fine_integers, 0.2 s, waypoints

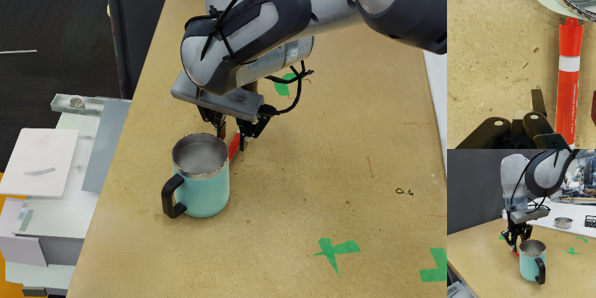R 581 287 49, -4 1 -100, 30 95 0, 38. Camera -189 199 860, 67 9 -73, 13 -99 0
58068,28674,4854,-4774,-30633,-83,3822

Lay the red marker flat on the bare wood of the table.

59115,29075,1656,-4790,-31095,-39,3800
